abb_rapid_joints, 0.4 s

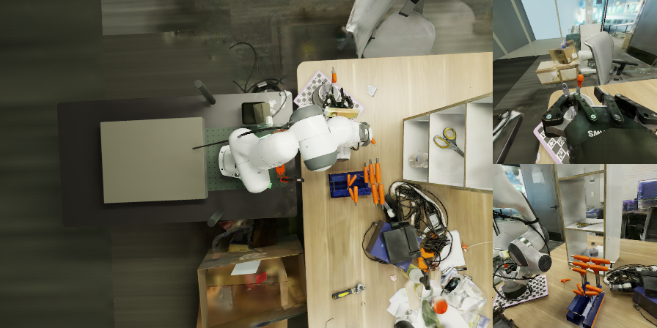R joints 20 29 -5 -139 103 111 17, 396 319 164, 1 94 -35, 100 -5 -9, 36. Camera 44 -2 1996, -4 -1 -100, 100 -1 -4
MoveAbsJ [20.3,29.5,-5.3,-139.2,103.4,111.5,17.1], vmax, fine, tool0;
g_MoveTo 36.4;

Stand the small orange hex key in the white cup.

MoveAbsJ [19.0,19.4,-10.1,-145.4,94.9,116.9,23.7], vmax, fine, tool0;
g_MoveTo 35.8;
